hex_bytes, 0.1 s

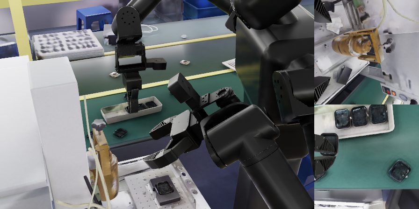R -88 701 1135, 0 100 -1, 30 -1 -95, 6. L -31 534 677, -81 58 12, 14 -1 99, 94. Camera 765, 0 51 86, 100 0 0

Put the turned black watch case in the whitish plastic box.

7A67158128067FA761FFF800800800800800800000
